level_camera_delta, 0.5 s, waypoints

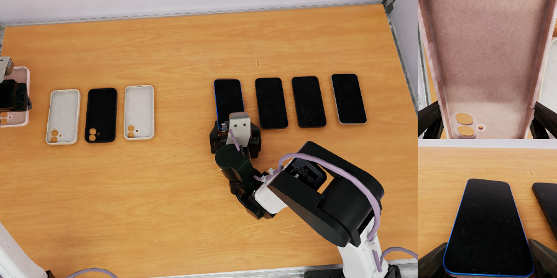R 52 797 333, -8 36 93, 99 -2 10, 72. L -484 748 365, -6 98 17, 100 4 8, 75. Camera 816, -1 94 35, 100 1 0

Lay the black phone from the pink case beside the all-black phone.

R507505501501505499489 L504538475482503494485
